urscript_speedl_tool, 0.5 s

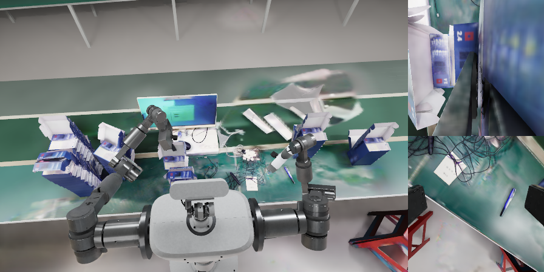R 390 1238 595, -1 98 21, 72 -14 68, 94. L -190 1260 708, 26 95 -17, 5 -19 -98, 2. Camera 1556, -1 85 53, 100 1 0

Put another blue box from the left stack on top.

speedl(in_tool([0.000, 0.000, 0.000, 0.00, 0.00, 0.00]), a=5) # right
rq_move(3) # right
speedl(in_tool([-0.002, -0.049, 0.005, 0.20, 0.00, 0.05]), a=5) # left
rq_move(255) # left
